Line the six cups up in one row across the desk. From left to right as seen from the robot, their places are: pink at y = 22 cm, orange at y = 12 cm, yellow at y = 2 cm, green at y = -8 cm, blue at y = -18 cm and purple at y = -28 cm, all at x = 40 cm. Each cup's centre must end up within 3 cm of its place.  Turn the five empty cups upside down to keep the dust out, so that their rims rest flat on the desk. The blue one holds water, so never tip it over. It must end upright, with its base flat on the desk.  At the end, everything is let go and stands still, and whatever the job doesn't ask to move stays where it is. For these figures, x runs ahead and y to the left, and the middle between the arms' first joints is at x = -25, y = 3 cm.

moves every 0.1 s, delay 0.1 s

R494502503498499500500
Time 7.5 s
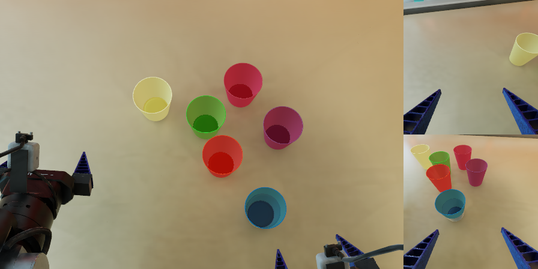C572 R547727274482558579597500523104e572665158 L436729316507558581600501491104e434694195

R488504507496499499500
R475506515492497498491
R464509519488496498491
R469504519492497499495
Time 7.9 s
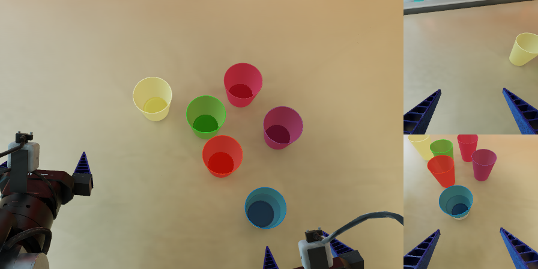C572 R541731276482567572597500525098e569673164 L436729316507558581600501491104e434694195

R479502514496498500500e510521532
R491502506e518509519
R496499502
hold
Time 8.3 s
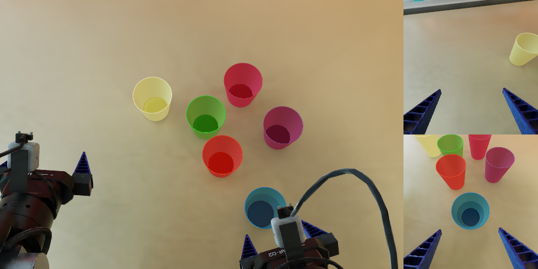C572 R533732281481572567596500527096e569682175 L436729316507558581600501491104e434694195

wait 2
R499506505 L508501504499501500500
R498511510 L516501507498502500500
R496517518e509510523 L533502515496504501500e498501526
R495522522e511512529 L546503521494505501500e499501538
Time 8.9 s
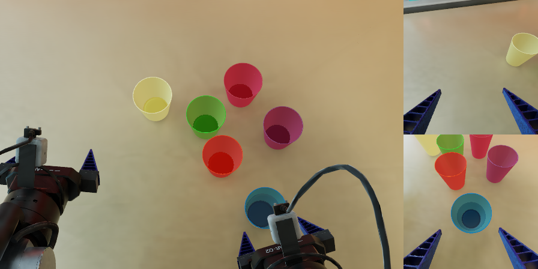C572 R532736285481572567596501526096e569684179 L443730319509561579599500489104e436694202

R495519518 L554502526494507502491
R496514513 L556503526494506501491
R498507508500500500460 L555504525494506501495e510492549
R499503504500500500460e511501510 L552504524493506501500e505487550
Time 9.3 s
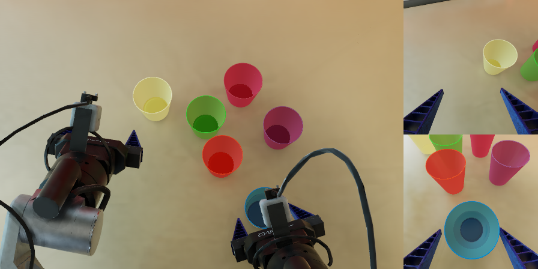C572 R531742290481572567596500528080e571687186 L466732330515568572598499481096e439693218

R500500502500500500460e514499509 L535503518495505502500
R499499500500499499460 L525501511497503501500
R500492500500500500460 L511502504
R500485501500500500460 L504500502e483494511
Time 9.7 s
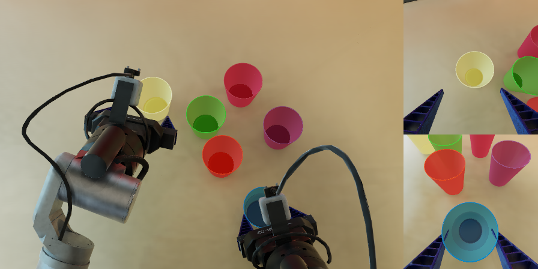C572 R531741290481572566596500527072e574687189 L476732336517572567597500476096e440689231

R501468510 Le477494510
R502454517501502500490e507506527
R505450535502504500490e504510547 L502500500
R506454547502505501490 Le486495506
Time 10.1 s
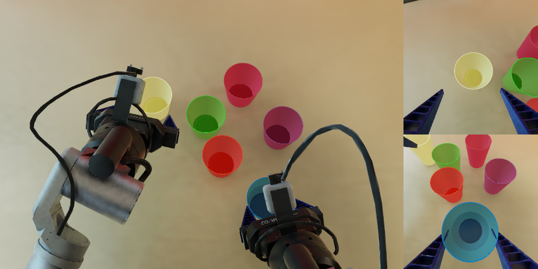C572 R532727296483574566597500525072e574689199 L476732336517572567597500476096e435688233

R508468555503506501490 Le481493509
R508483555502507500490
R509494554500507500490e499495553
R509496554501506500490e502490550
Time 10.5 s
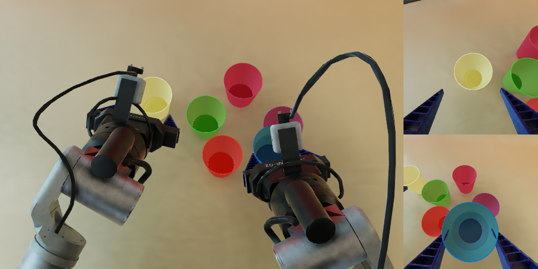C572 R534719318489572568599501515072e570690221 L476732336517572567597500476096e432686235

R512498554501506499490 Le485493507
R509498554500507500490 Le484493508
R508498554500507501490
R509498554501507501490e495480543
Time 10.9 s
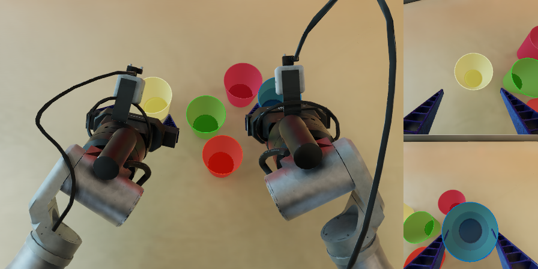C572 R538718341496572569600500506072e568685240 L476732336517572567597500476096e430685236

R510502553500507500490e495477542
R510504553500506499490
R507517551500506500490 Le490494505
R508529549500506500490 Le490494505
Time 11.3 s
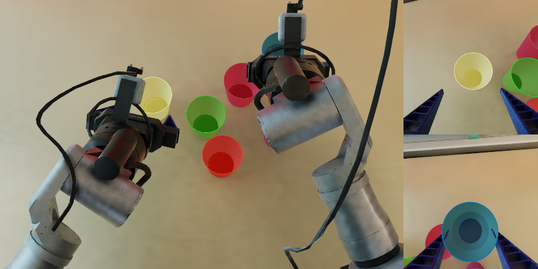C572 R540720360502571570600500498072e563677254 L476733336517572567597500476096e429685237

R507538534499505500490
R506539522499504500490
R503534509
R501527502
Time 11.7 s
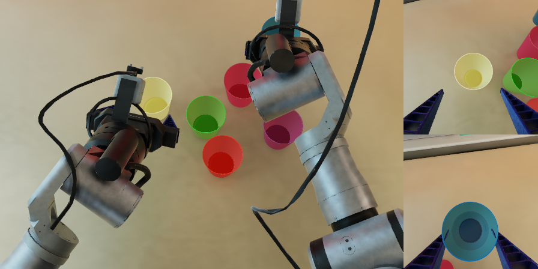C572 R542736374506572569600500491072e553667265 L476732336517572567597500476096e427684238

R500517501
R499510500
R499503501500500500518 Le494496503
R498501501500499500518e503496503 Le494496503
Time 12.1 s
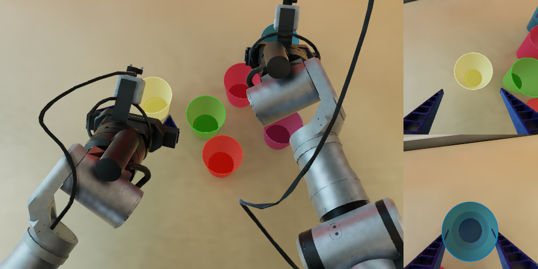C572 R543742374507572569600500491074e550664267 L476733336517572567597500476096e427683238

R498500501500499500514e504498502
R502499501
hold
hold
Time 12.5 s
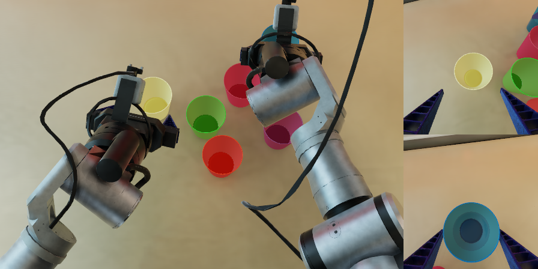C572 R543742374506572569600500491088e551664268 L476732336517572567597500476096e426683239

hold
hold
hold
hold
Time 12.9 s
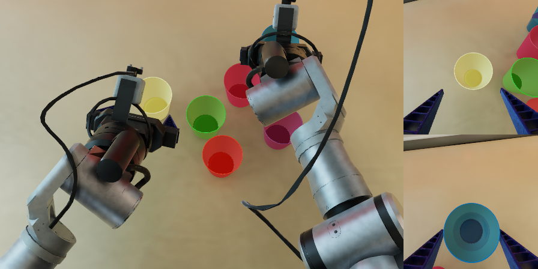C572 R542742374506572569600500492088e551664267 L476732336517572567597500476096e426683239

hold
R500494496 L503505505
R499487493 L506510511
R499473486 L508517517
R497461480 L507522522500501501500
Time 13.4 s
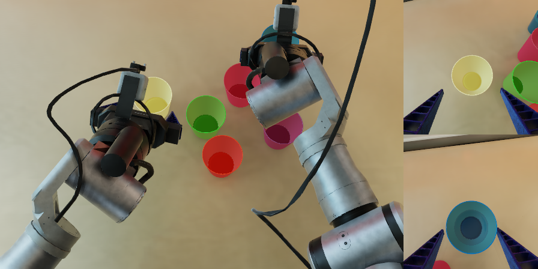C572 R542736370506573568600500491088e556669264 L478736341517572567597499476096e429682241

R495461480502500501500 L504520518
R494465482502500503500 L502515512
R492477483500502509500e517505491 L502508506500500500460
R488486484498504514500e513504492 L501504502500500500460e497495506
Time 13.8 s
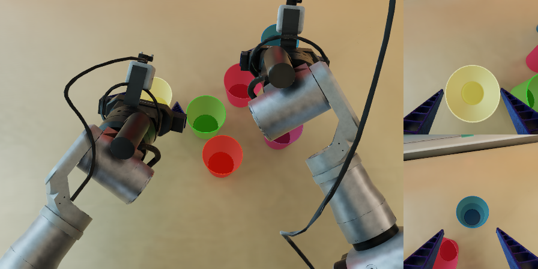C572 R540724363504573569599504491088e564674258 L479742346517572567597500475088e433680245

R483491481497504518500 L501501500500500500460e494494506
R479491479497506523500 L499500500500501501460
R479492478497507525500 L500493499500500499460
R478492479497506525500 L501486498499499498460
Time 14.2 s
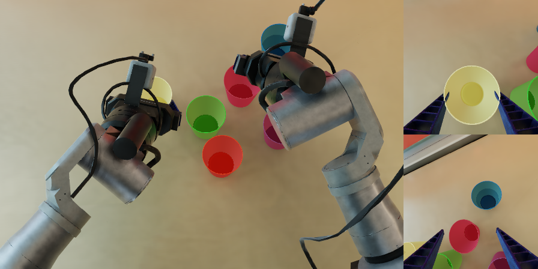C572 R531719353484575565591536481088e567678252 L479741347517572567597500475073e431678247

R480492478497506524505 L502476496496496490490
R480492478497506524505 L503469494495492483490
R480492478496506524500e506511478 L502474493493489477490
R480492479496507524500e507510477 L505483489491488472490
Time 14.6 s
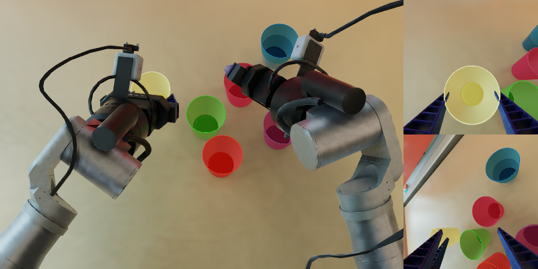C572 R522717344465570562574562472092e567683244 L481732345525572565597480484073e428679245

R481492479497507523500 L501487490490487471490
R479493478497506524500 L502487490490487471490
R480492478497506524500 L502487490491486472490
R481493479496507524500e504508470 L504488489491487472490
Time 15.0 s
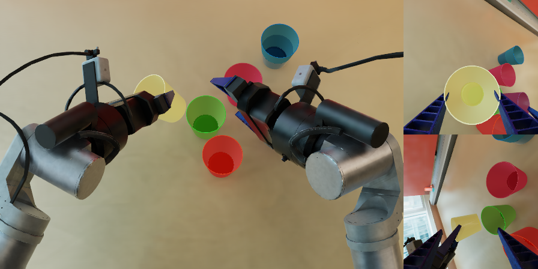C572 R512713335447558562545581462092e567688233 L483726340543565563580440507073e425682239

R480493480496506523500e507506471 L505488488490487471490
R479497480497505521500 L503487489490487471490
R477502493498504516500 L504487489490487471490
R477508505498502509500e499500502 L503488489490487471490e499509477
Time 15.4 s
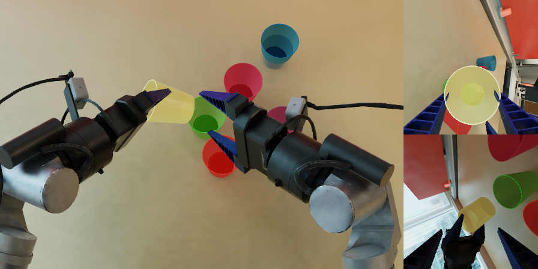C572 R503710327436542564513588455092e567691222 L485720336556551565544415529073e425687229

R481509512499501504500e508496513 L504488489490488472490e499507477
R485510512 L503490489490489474490
R490507508 L504492492493492481490
R494504505e509496509 L502495494496494488490
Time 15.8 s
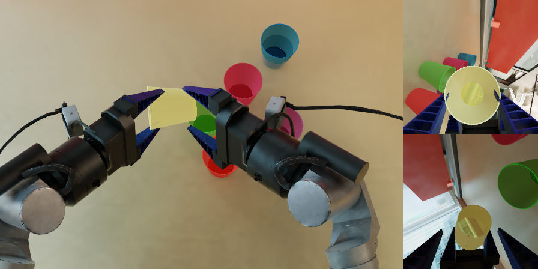C572 R496713331434539565507588454092e566691226 L486716332562536570502410544073e427691220

R498502503500500500460e515495508 L502496497498497494490e490498497
R499502501500500499460 L502499498e484495503
R499501500500500500460 L503499499
R500500500500500500460 L505498498
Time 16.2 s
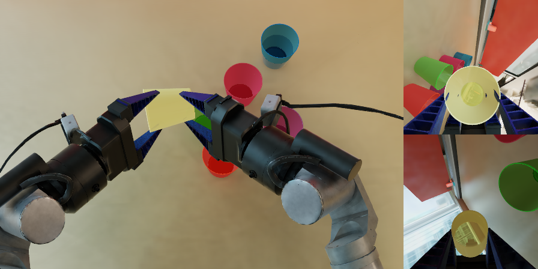C572 R495714332434539565506588454059e569690228 L485715332561533572493411546073e425691218

R500500500500500500460 L505498498
R500500500500500500460 L505498498
L505498499
L504498499
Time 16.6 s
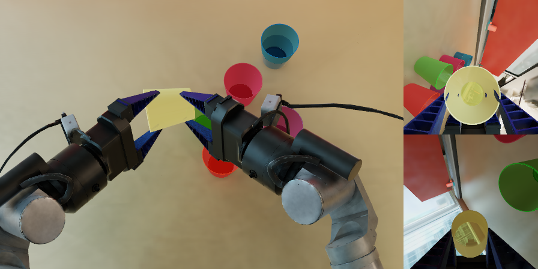C572 R495714333435539565506588454059e569690228 L486715332561533572493412546073e424691218

L503499499
L502499499
L502499499
L502499499
L502500499
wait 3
R498500499
R498500499
R498500499 L501499499500501500531
R498500499 L501499499500501500531
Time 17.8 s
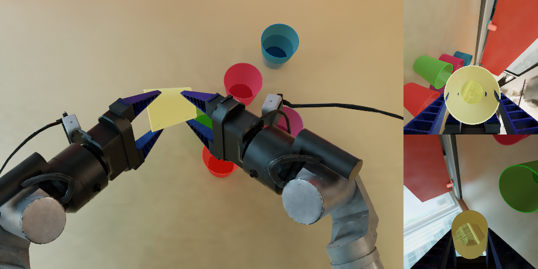C572 R495714333435539565506588454059e569690228 L486714331562533571493412546076e424690218

R504501502 L494498495501500500524
R513502507e516493508 L486497492500499500505
R520506514502499495490e520490514 L477494482500503502495e472493488
R521509517504497491490 L472489475500508504495e462487489
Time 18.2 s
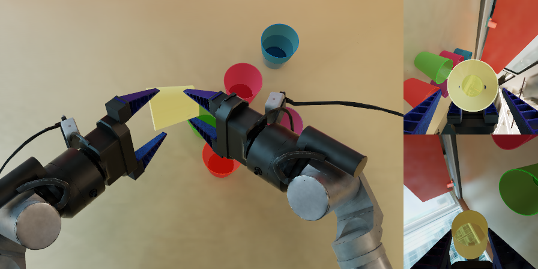C572 R498715334434539564508589454059e572688230 L485712328564532570494411546101e422690216

R510509519508494484490 L478493480500510505494
R501510521511492477490 L486495489500509504500
R494509521513490475490 L491498496500504502500
R495510521513490474490 L494500501
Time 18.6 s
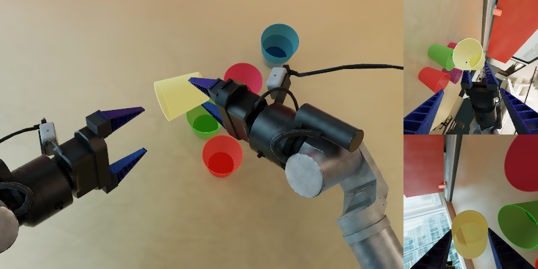C572 R500719344440547564540588472059e573683241 L478709320571536561505411546095e411686215

R495511521513490473490 L496502501
R494510522514489473490 L496502501
R493510522513489473490 L496502501
R493510522513490473490 L496502501
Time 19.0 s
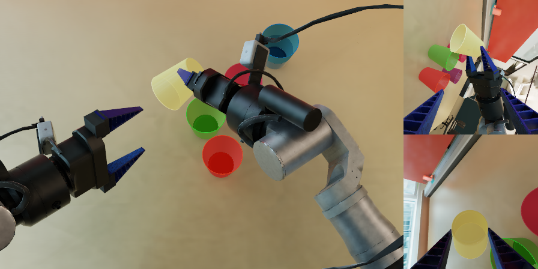C572 R498723352449555566570571496059e569679251 L478709320571536561505411546095e411685215

R493510521513490473490 L497502501
R494511521513489474490 L498501501
R494510522513489474490
R495511522514490473490
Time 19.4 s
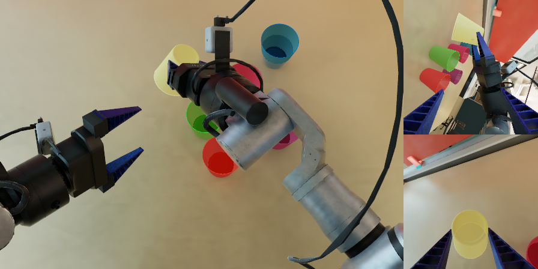C572 R494727361461558571591537521059e560674259 L478709320570536561505412546095e411685215

R494514519512491477490
R496519516509493481490
R501520510505496488490
R502520505501499495490
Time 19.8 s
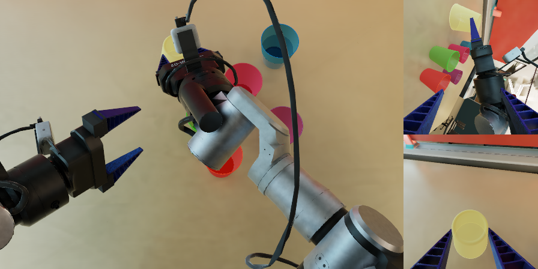C572 R491733368468555577593504536059e548670263 L478710320570536561505412546095e410685215

R504515503
R502509501
R502504501501500499516
R501501501501500499516
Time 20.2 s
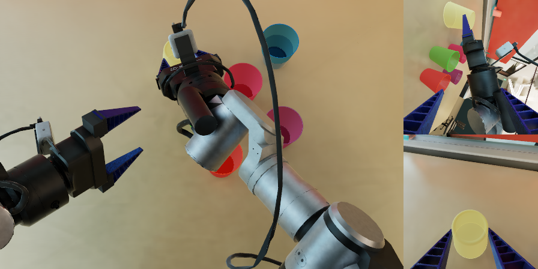C572 R492738369470556577593500536060e544668263 L477710320570536561505412546095e410685215

R502496495500500500512e516502501
R505491490e529506499
R514485478496502499500
R520478469492507500500
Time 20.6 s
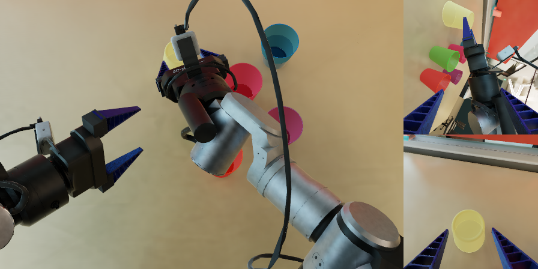C572 R495735364473559576594500534073e551669263 L477710320570536561505412546095e410685215

R533481469485514500516
R541489470479520499516
R548492476477522498514
R546494478477522498507
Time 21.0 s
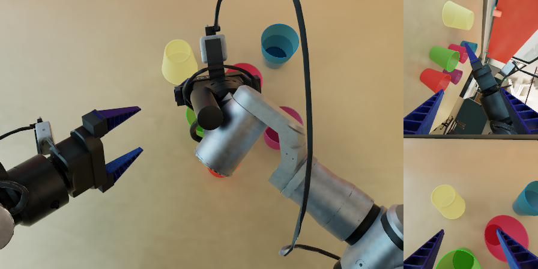C572 R512732351493580560600503508091e560668264 L477710320570536561505412546095e410685215

R536495486484517498500
R523497492490511499500
R512499496495505500500
R504498500
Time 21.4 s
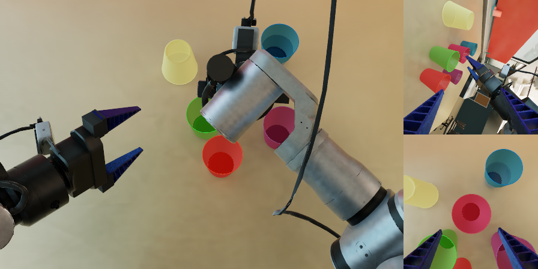C572 R523731346504589546600500491094e560664267 L477710320570536561505412546095e410685215

R501499501
hold
R502500501
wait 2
R501506504
R501513507
R501521510
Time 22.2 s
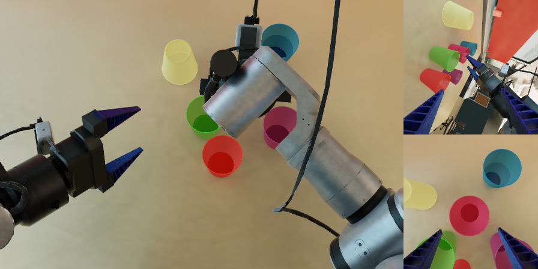C572 R523732348504589545599500490094e559663268 L477710320570536561505412546095e410685215

R503526512
R504523509
R503517507
R501508504500500499460
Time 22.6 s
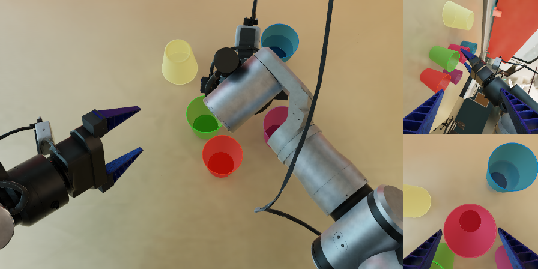C572 R524741352504589546599501490094e553662269 L477710320570536561505412546095e410685215

R500503501500500500460
R500501500500500500460
R500500499500500500460
R500493499500500500460
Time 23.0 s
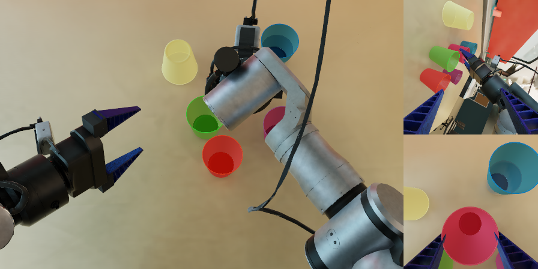C572 R524742353504589546599500490075e552661269 L477710320570536561505412546095e410685215

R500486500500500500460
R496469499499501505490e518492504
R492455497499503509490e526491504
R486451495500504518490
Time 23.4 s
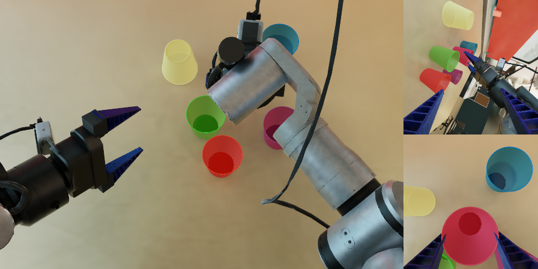C572 R523731352500590544599506487075e558661269 L477710320570536561505412546095e410685215

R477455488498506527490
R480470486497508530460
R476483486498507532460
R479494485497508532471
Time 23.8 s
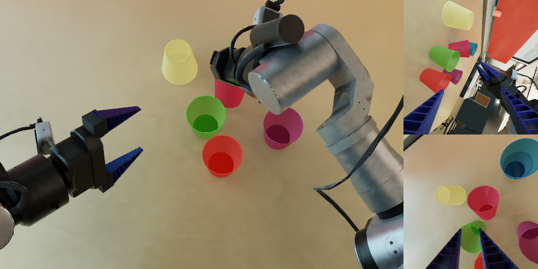C572 R512718345465584540585547477013e568663266 L477710320570536561505412546095e410685215

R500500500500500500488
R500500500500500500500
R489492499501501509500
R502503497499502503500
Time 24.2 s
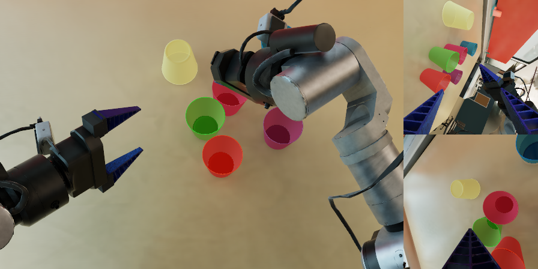C572 R510717344457581541579555474000e571666263 L477710320570536561505412546095e410685215

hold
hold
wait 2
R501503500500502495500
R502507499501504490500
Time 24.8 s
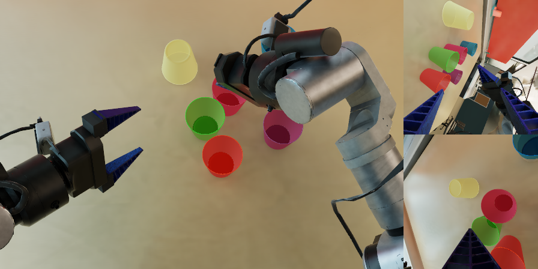C572 R511717344458581541579555472000e571667262 L477710320570536561505412546095e410685215

R501515496502506479540
R504522495502509470540
R500523494503509468540
R504524494503510467540
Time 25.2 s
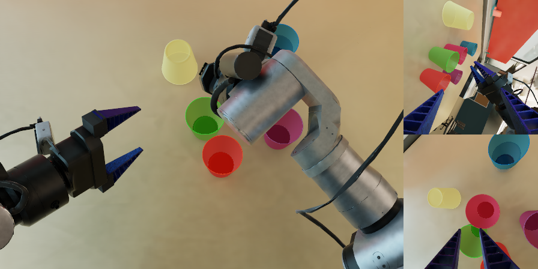C572 R513724344493587548589527463039e562666265 L477710320570536561505412546095e410685215

R503518495501507476540
R503511497501505485533
R505505499501503492517
R500503498499500497506
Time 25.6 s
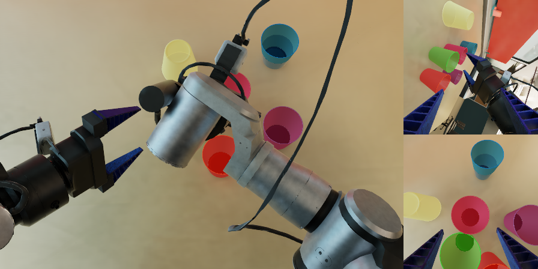C572 R515730342524583550589502454091e547664267 L477710320570536561505412546095e410685215

hold
hold
hold
hold
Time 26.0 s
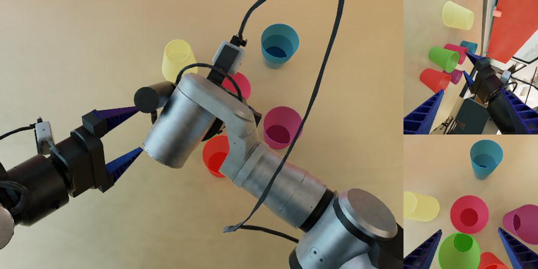C572 R515730342526583550589500454094e545664267 L477710320570536561505412546095e410685215

R502506503
R504512507
R507520511
R508525514
R509521511
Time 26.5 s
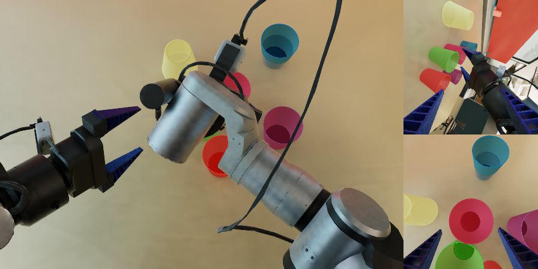C572 R516738347525583550589501455094e542663267 L477710320570536561505412546095e410685215

R508514508
R504507505500500500460e497494504
R502503501500500500460
R503499502501500499460
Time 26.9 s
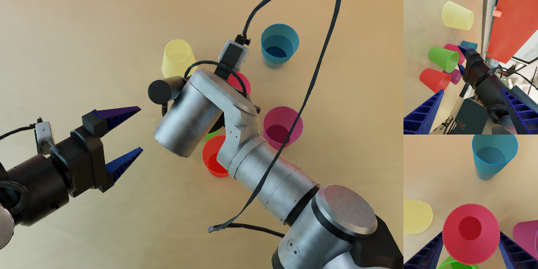C572 R518742349525583550589500455073e539661268 L477710320570536561505412546095e410685215

R501499501501500500460
R501492501500500500460
R502485501500500500460
R499468502
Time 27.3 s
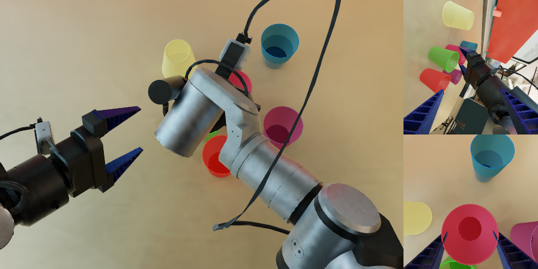C572 R518740349526583550589500455073e541660269 L477710320570536561505412546095e410685215

R498456501e520486511
R497451502e518482512
R498450502
R492464498501500509490
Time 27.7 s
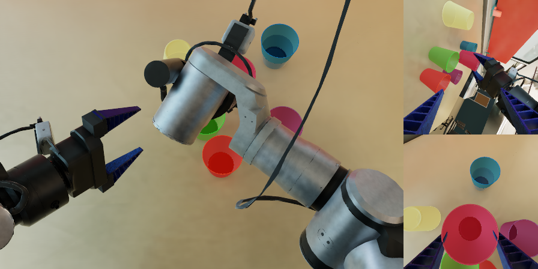C572 R519720349526583550589500454073e550656272 L477710320570536561505412546095e410685215

R488476496502500517490
R485490491502501526490
R478497487502501533490
R479500486502502536490
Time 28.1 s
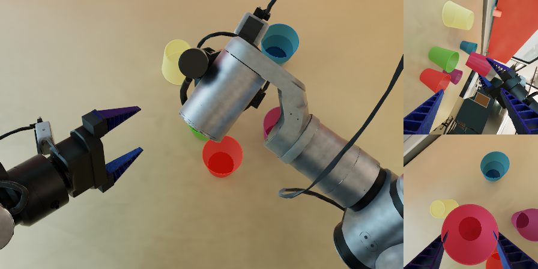C572 R511714345495586551583532454073e563660268 L477710320570536561505412546095e410685215

R479499486502502537490
R480499486502502536490 L499500504500499500500
R480499486502501535490 L498501509500497500500
R482499486502502536490 L504504517500497500500
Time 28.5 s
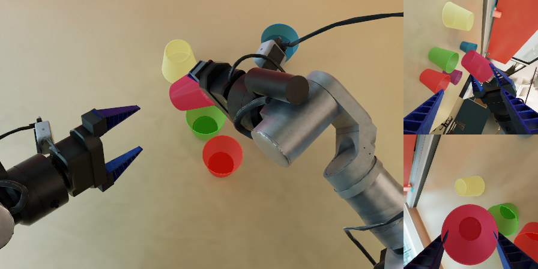C572 R502714340456573552558567454073e575671256 L477710321570536562504412547095e411685216

R483500486501503536490e501531455 L511508523500497500500
R483501486501502534490e491528461 L515509520
R485502488500503533490 L516509515
R492503493499503524490 L511506509
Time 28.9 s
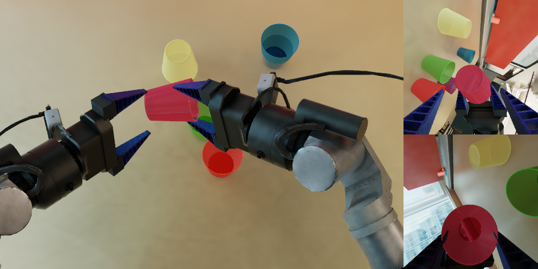C572 R492712332423535553509589455073e576683239 L481713330567536565502412547095e415686221

R496504496499502514490 L507503505
R499500499500501507490 L504502503500500501460
L503501502500501501460
R502499501 L502501501500500500460
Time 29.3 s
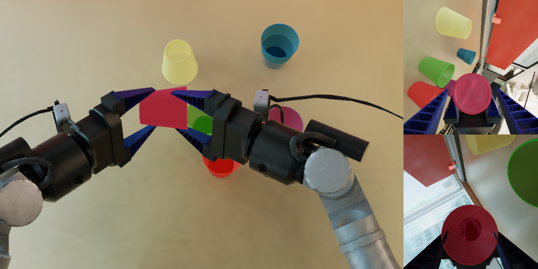C572 R490714331420526554497588453073e571687235 L483714332567536565502412547071e417686224

L501501500500500500460
L501500499500500500460
L501500499500500500460
R501499500500500500532 L501500499500500500460
